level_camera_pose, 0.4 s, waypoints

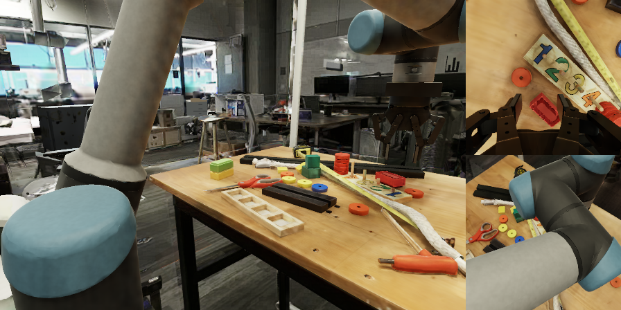R 376 152 613, -1 100 3, -87 -3 49, 45. Camera 244, -1 23 97, 100 3 0
R594538403499600503413497549045

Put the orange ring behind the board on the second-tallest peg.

R600556396501600500424500566045
